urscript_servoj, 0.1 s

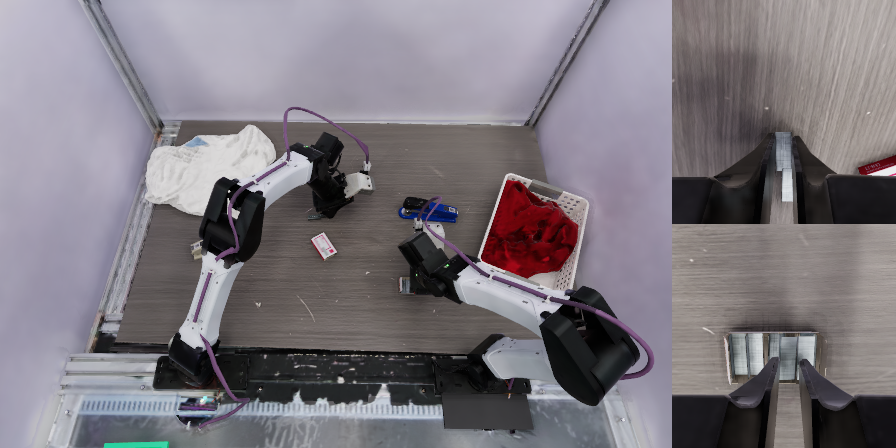R joints 37 72 31 -25 20 34, 210 -188 27, 51 -2 -86, -1 -100 1, 16. L joints -31 136 111 -50 19 50, 416 27 17, 4 -42 -91, -99 -13 1, 11. Camera -166 -1 948, 50 2 -86, 1 -100 -1
servoj([0.6531, 1.2620, 0.5447, -0.4289, 0.3412, 0.5986]) # right
rq_move(209) # right
servoj([-0.5348, 2.3755, 1.9409, -0.8675, 0.3395, 0.8726]) # left
rq_move(223) # left

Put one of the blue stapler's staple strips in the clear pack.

servoj([0.6587, 1.2565, 0.5498, -0.4265, 0.3445, 0.6049]) # right
rq_move(179) # right
servoj([-0.5342, 2.3769, 1.9425, -0.8784, 0.3308, 0.8749]) # left
rq_move(230) # left
